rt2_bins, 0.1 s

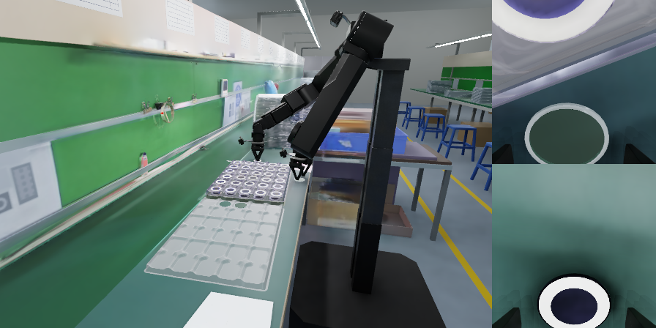R 446 -231 23, 0 1 -100, 21 -98 -1, 57. L 196 -2 21, 1 0 -100, -34 -94 -1, 59. Camera 113 1248 472, 25 -92 -31, -97 -26 0

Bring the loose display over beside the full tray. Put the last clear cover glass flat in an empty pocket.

0 128 128 127 128 128 128 109 128 128 127 128 128 128 99
